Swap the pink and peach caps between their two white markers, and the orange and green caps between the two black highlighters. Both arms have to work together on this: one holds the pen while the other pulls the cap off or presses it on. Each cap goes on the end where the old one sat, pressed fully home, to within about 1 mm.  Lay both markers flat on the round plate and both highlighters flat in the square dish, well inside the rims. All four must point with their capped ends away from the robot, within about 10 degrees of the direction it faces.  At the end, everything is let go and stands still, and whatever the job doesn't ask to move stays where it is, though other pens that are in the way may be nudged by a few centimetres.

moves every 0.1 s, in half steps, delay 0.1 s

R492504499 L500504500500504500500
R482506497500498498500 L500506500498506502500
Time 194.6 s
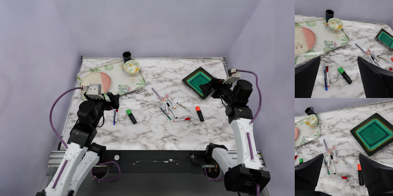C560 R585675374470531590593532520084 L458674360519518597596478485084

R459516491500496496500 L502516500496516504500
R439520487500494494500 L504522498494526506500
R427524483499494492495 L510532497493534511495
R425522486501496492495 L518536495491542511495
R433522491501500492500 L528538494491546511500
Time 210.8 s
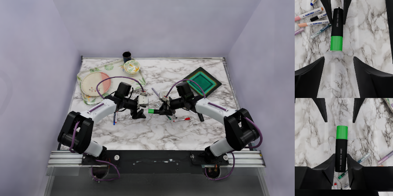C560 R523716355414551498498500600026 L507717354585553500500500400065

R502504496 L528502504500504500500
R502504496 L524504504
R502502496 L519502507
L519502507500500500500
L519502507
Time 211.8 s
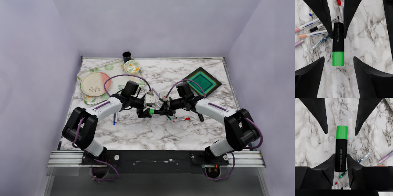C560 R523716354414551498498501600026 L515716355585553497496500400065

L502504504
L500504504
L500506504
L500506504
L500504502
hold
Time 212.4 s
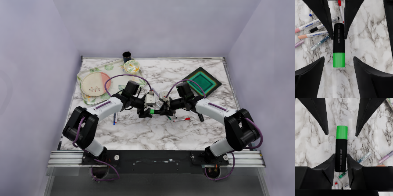C560 R523716354414551498498501600026 L515716355585553497496500400065

hold
hold
L500500500500500500460
L500500500500500500460
L500500500500500500460
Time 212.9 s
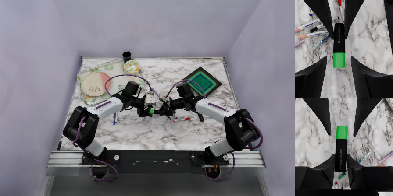C560 R523716354414551498498501600026 L516716355585553497497500400040

L500500500500500500473
L500500500500500500474
L500500500500500500475
L500500500500500500475
L498500500
R500500500498500498490
R502500500 L496500500500498502490
L496500500
R504500500498502498490 L494500500
R504500498 L494500502498496502490
R506500500496504496490 L492500503
R506500500496504496490 L492500503
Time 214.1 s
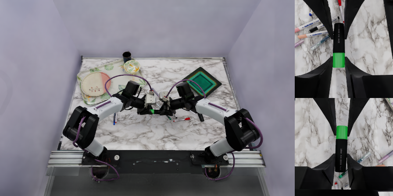C560 R523716354414551498498501600026 L516716355585553497497500400026

R508500499496504496490 L490500503498496504490
R508500499496504494490 L490500503498496504490
R508502499496504494490 L488500503498496506490
R510502499496504494490 L488500503498496506490
R510502499496506494490 L486502503498494506490
R512504499495506492490 L484502503498494506490
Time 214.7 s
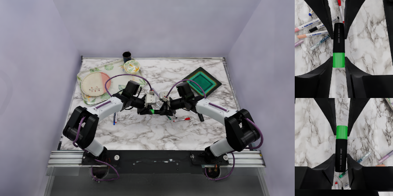C560 R523716354414552498498501600026 L516716355585553497497499400026

R512504501495506492490 L482502503498494506490
R512504503495506492490 L480504505499492508490
R512504503495506492490 L478504506497492508490
R514506503495506492490 L476504506497490510490
R514506503495506492490 L474506504497490510490
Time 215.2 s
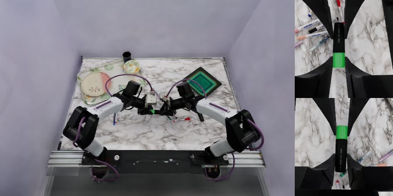C560 R524715354415553498499502600026 L516716354585553496496499400026

R516508503495508492490 L472506504495490512490
R516508503495508492490 L472506504497490512490
R514508505495508492490 L472508504497490510490
R514512505495508492490 L472510504497490510490
R514512503495506492490 L472510502497490510490
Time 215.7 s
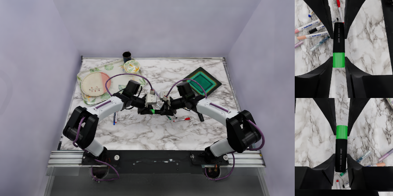C560 R524715354415553498499502600026 L516715355585553496496498400026

R514512503495506492490 L472510502497490510490
R514510503495506492490 L474510502497490510490
R512510503495506492490 L474510504497492510490
R512512503495506492490 L476512504497492510490
R514516501495506492490 L478514504497492508490
R514516503495506492490 L478514504497492508490
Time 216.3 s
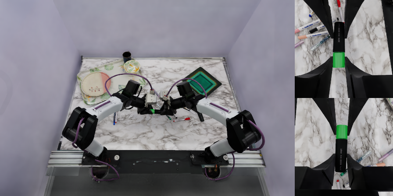C560 R526716353417556499502505600026 L514716355582557498500497400026

R502506504 L492502501
R484494503507494508490 L511494489500506496490
R480488503509494509490 L517492487500508494490
R482488505509494509490 L517494487500508494490
R482490505507494510490 L515494489500508494490
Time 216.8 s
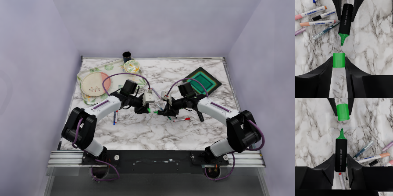C560 R529717354420559500506507600026 L510718357580560502505497400026

R484492501505494508490 L513494491500508494490
R488494499503494508490 L510494493500506494490
R492498497500496504490 L508496495500504494490
R496502496 L506496498
R500504496 L504498500
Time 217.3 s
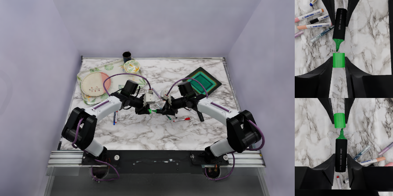C560 R526716355417556501504504600026 L512717356581558500502497400026

R502506496
R502504498
R502504498
R502504498
R502502498
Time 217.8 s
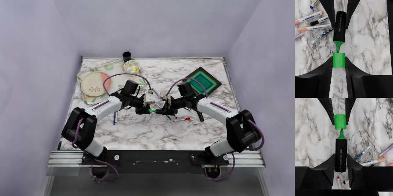C560 R526716354417556500503505600026 L512717356582557499501497400026

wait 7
R508502495 L494502500
R512504493 L488502501
R520508476502504502490 L471500508500496500490
R525508462504506504490 L453500516502494498490
R528510446509512507490 L430496525502488496490
R522506448515514511490 L414494530504484496490
R510500467517514511490 L429492521502488496490
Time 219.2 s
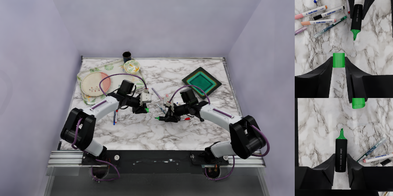C560 R531722344418557499505509599026 L506717359582557504506498400026

R502514476517516511490 L433502521502488496490
R497526484517518511490 L434512523502488494490
R497524492515516509490 L445514516500490494490
R494526506515514509490 L449524520502490494490
R488524527517512511490 L461534521504494494490
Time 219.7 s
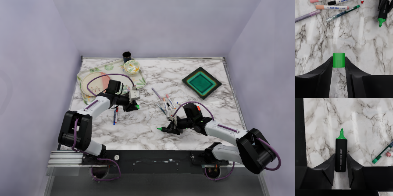C560 R535730332417556503509508599026 L492719364582555514517499402026

R488530529517510509490 L473558516504496496490
R490534527515508507490 L479576514
R486510533517508509490 L489582511
R486498533517508507490 L495574512
R494498525510508503490 L497554516508500495490
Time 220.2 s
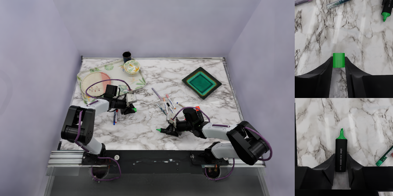C560 R533737333415552507511504599026 L488733364582555515520497402026

R497498520508508501490 L497542518508500495490
R499498518506506502523 L497524516508500495490
R501498516504506500523 L497516514506500496490
R501498516504506500521 L497508510
R501498514504506500500 L494506506
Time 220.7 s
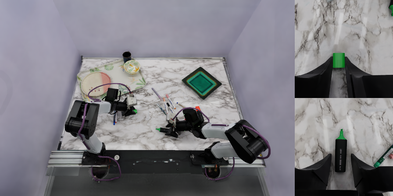C560 R533737334415552509511502599047 L489738366583553517519501402026

R501494512504506500500 L494506504498500498523
R501492510 L494508502498500498523
R500484506 L494508500496498498522
R500476504 L494506502
R500458502 L496498502
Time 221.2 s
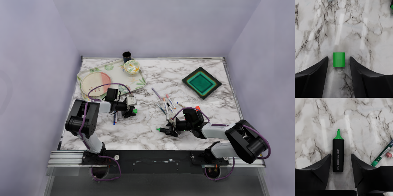C560 R533737335415552511514501599047 L488738366583553517519500402048

R498446502 L498494500
R496430502 L500484500
R494418506 L500476500
R502414506496502500500 L500460500
R510416503494506498500 L500442502
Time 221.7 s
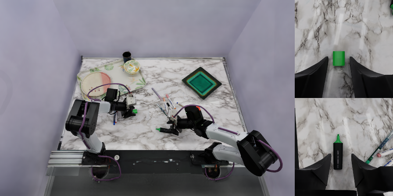C560 R533725336414550514515498599047 L488739365583553516520498402048

R528432504492514497500 L506418500504504500500
R541444509492522497500 L512408493504506500500
R557464518492532497500 L520406472502514500507
R564474523494538496500 L527412454498518500507
R552480522496532498500 L526434450496518502505
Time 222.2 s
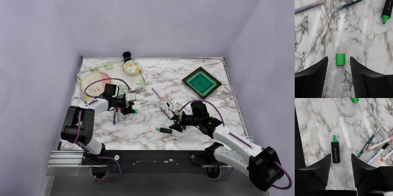C560 R539717338417551523526499596047 L489726366584552516518502402052

R558488524496536498500 L532442441494522502506
R566496525494540498500 L533446437494524502506
R580500530494548498505 L530450442496522502506
R584504528494552500505 L526452450500520500500
R584510524492552499505 L516464467500512500500
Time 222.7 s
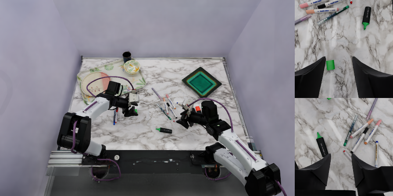C560 R552713346426550546551498586050 L494717357585553504505500400060

R584510524492552499500 L508476479500508500500
R584508526492552501500 L507480487
R586510528494552500500 L507480491
R586512528494552500500 L508480493
R584508528494550500500 L508478493
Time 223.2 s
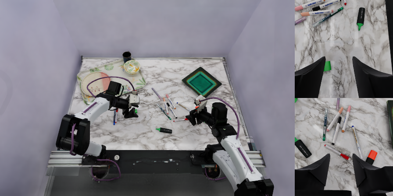C560 R568713352446550568578498563053 L495716355585553501502499400061

R584504530496550500500 L508480495
R585500532498552500500 L504486496
R579504532500550500505 L502494498
R571504533502544500505
R552500526504532500500
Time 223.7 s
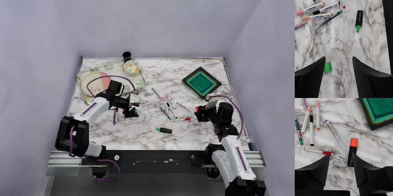C560 R584715357470553580594500535055 L496713354585553501501500400061

R542506523506526500500
R532508520508520499500
R527512518508516499500
R521510516508512499500
R517504517508508499500
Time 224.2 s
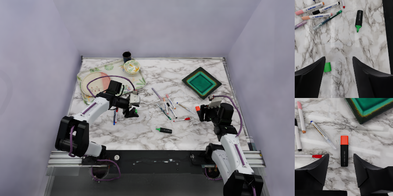C560 R591720359482554582598501520057 L496713354585553501501500400061

R511502515510506499500
R509502513508504499500
R507498512508504499500
R507496512508502499500
R507498512508502499500
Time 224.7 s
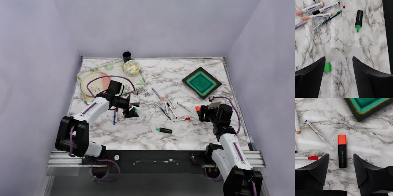C560 R592723360484554583598501519057 L496713354585553501501500400061

R505496510508502497500
R505494508506502498500
R503488508508500497500
R505488510508500499500
R503488508508500499500
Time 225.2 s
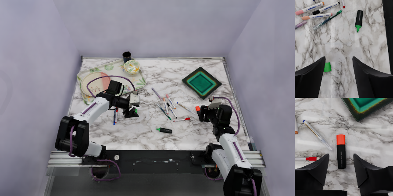C560 R592724360485553583598500517057 L496713354585553501501500400061

R503488508506500500500
R502490506
R502494504
R502494504
R500494502
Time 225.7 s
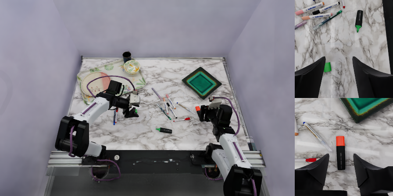C560 R592723361485552584599500517057 L496713354585553501501500400061

hold
hold
R498508498500498500496
R498516496
R497536492500494500488
R495548488500492500490
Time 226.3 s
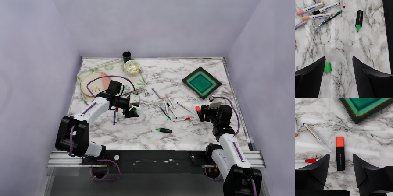C560 R593724361486551585599500517053 L496713354585553501501500400061

R495548490500490500493
R494538496502490498500
R494524504506492498500
R496518506508494497500
R496516504506494498500
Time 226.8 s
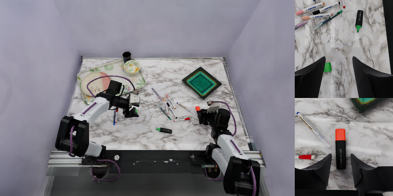C560 R592733358483553583598501519045 L496713354585553501501500400061

R496514504506494498500
R496508504506494498500
R498510502506496498500
R498512502504496498500
R498512500
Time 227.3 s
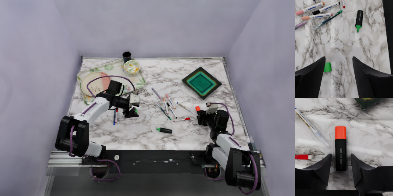C560 R592737358483553583598501520045 L496713354585553501501500400061

R498504502504496498500
hold
R496502496
R496504496
R498504496
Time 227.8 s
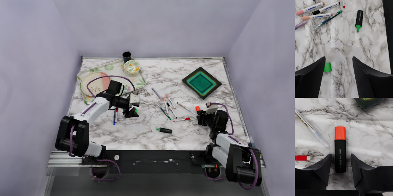C560 R592737359483552584598501520045 L496713354585553501501500400061

R498504496
R498502498
hold
hold
L506502500
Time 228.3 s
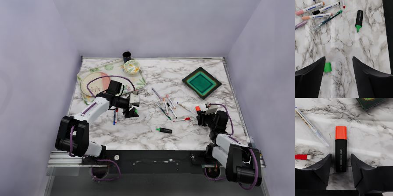C560 R592737359482552584598500522045 L496713354585553501501500400061

L514504499
L528510500
L536516501
R500502498498500500460 L540524503
R500502498498500500460 L539526509498492504500
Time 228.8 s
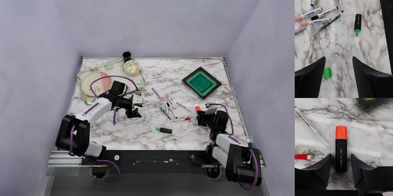C560 R592738359481552584598500522038 L501714353586551498497501400061

R500498498498500500470 L531524514498490504500
R500494498498500500475 L525520516500490504500
R500482498500500500475 L511514515500490504500
R500470500500500500475 L503512512500490504500
R500448502 L495508510500492504500
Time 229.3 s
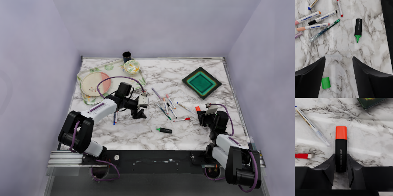C560 R592737358481551584598500522026 L507716353586551497497500400061

R500432504 L493510509500492506500
R500416506 L492510507500492506500
R496412502 L492510507500492506500
R483428493490492503490 L494508504500494504500
R473438490488486503490 L496504502
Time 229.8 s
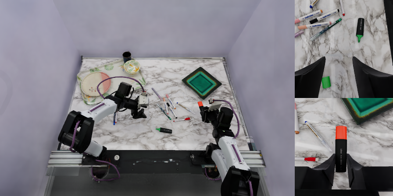C560 R592722360482547586598497522026 L507717354585552500500500400061

R455458487488476501490
R437466487492464501490
R419474490496454500490
R411478493498450500490
R405480495500446500490
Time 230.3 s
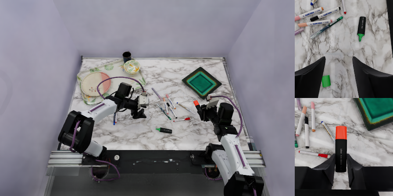C560 R582717358465552578591500541026 L506718354585553501501500400061

R404478497502446500490 L502496500
R406474501506446502490 L502496500
R406468505508446501490
R406462509512444503490
R403458513514444505490
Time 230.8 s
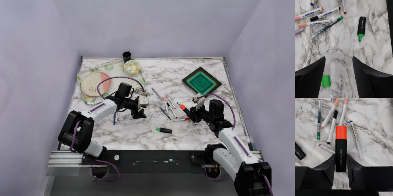C560 R566720355444556561575504566026 L507718354585553501501500400061

R401456513516442505490
R401458511517442507490
R400456509517442507490
R398458510517442509490
R398460508515442507490
